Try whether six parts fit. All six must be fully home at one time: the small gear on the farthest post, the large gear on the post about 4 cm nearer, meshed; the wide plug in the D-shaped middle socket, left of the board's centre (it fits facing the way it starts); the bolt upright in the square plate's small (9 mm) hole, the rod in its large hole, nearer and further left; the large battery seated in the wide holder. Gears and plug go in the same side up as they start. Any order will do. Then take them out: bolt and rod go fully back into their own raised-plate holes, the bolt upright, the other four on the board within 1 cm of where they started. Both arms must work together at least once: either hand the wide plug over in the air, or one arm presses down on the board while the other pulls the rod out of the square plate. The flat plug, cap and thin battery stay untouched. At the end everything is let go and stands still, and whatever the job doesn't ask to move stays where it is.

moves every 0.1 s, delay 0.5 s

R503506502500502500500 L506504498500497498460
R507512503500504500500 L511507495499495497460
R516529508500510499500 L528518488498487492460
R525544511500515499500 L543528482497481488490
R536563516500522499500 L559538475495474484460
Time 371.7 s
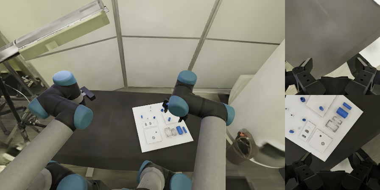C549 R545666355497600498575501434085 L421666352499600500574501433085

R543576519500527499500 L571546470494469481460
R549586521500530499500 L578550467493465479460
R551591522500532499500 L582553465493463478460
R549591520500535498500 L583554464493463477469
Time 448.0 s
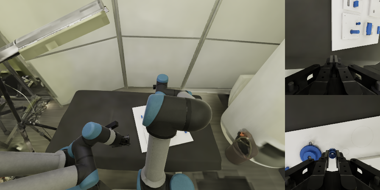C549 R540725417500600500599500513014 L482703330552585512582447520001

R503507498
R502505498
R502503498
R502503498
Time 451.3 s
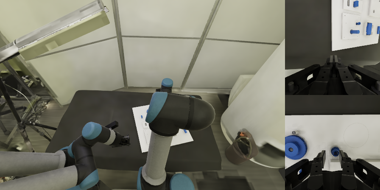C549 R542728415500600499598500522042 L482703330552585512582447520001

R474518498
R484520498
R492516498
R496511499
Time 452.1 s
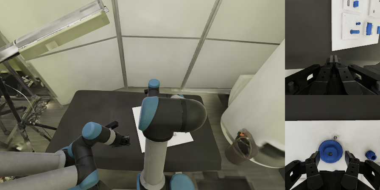C549 R521730413500600501598500522053 L482703330552585512582447520001

R500503499
R500502500
hold
hold
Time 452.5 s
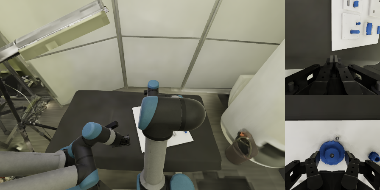C549 R521731413500600501598500522053 L482703330552585512582447520001

hold
hold
hold
R500499500500500500460
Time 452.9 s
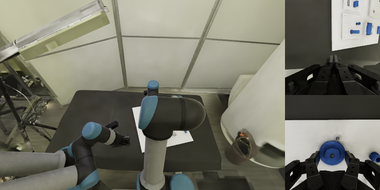C549 R521732412500600500598500522053 L482703330552585512582447520001

R500499500500500500460
R500499500500500500460
hold
R500499501500500500460
R500499501500500500469
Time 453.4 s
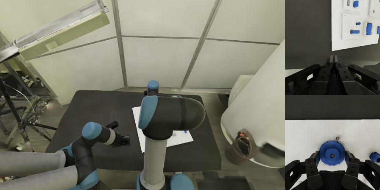C549 R521732412500600500598500522053 L482703330552585512582447520001

R500499501500500500469
R500499500500500500469
hold
hold
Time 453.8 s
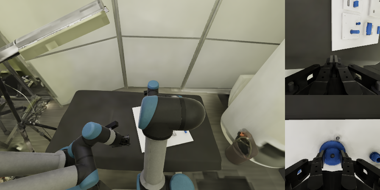C549 R521732412500600500598500522031 L482703330552585512582447520001

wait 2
R500497501
R500494501
R500490501
R500486501
R500483501
R500481501
R512478506
R523475510
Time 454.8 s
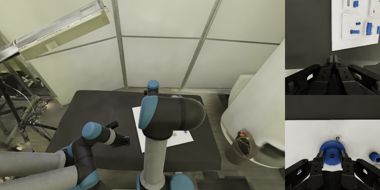C549 R521731412500600500598500522031 L482703330552585512582447520001

R547480519
R568485527
R581491532
R589495534
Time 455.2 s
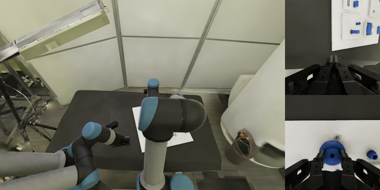C549 R521728413500600500598500522031 L482703330552585512582447520001

R582505531
R573514527
R554524519
R538532513
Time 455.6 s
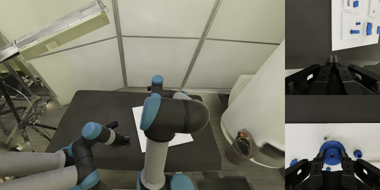C549 R532723418500600500598500522031 L482703330552585512582447520001

R523531508
R514527504
R508519502
R504513501
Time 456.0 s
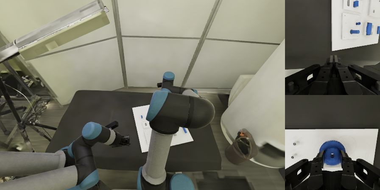C549 R550724425500600500598500522031 L482703330552585512582447520001

R502509500
R502507499
R501505499
R501504499
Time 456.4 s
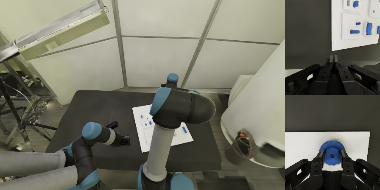C549 R556730428500600500598500522031 L482703330552585512582447520001

R501504499
R501503499
R501502499
hold
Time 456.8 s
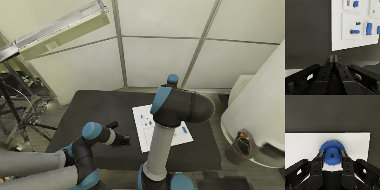C549 R556731428500600500598500522031 L482703330552585512582447520001

hold
hold
hold
R500499500500500500522
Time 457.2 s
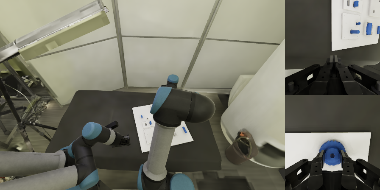C549 R556732428500600500598500522031 L482703330552585512582447520001

R499499500500500500522
R499499500500500500522
R500499500500500500522
R500499500500500500518
hold
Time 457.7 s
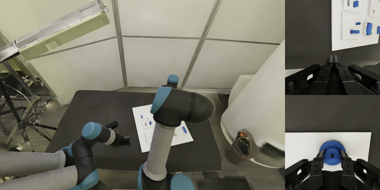C549 R556732427500600500598500522031 L482703330552585512582447520001

hold
hold
hold
hold
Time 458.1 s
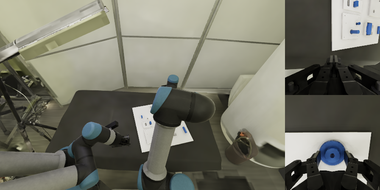C549 R556732427500600500598500522053 L482703330552585512582447520001

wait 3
R500492501
R500486500
R492473492500500500480
R484463484500500500480
R468467465500500500480
R453475449
R441486435500500500492
R433493426
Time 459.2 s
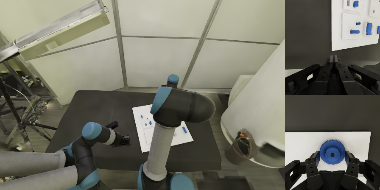C549 R556730427500600500598500522053 L482703330552585512582447520001

R430498422
R430500422
R436502428
R442503435
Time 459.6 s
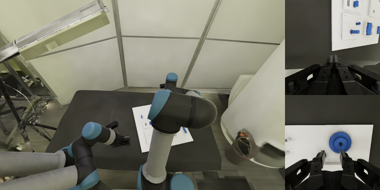C549 R549723419500600500598500522032 L482703330552585512582447520001

R453508447
R461512456
R472521469
R481528478
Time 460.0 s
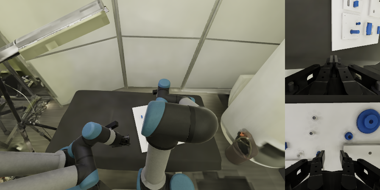C549 R533722400500600500598500522032 L482703330552585512582447520001

R488529487
R493528492
R496521495
R497514497
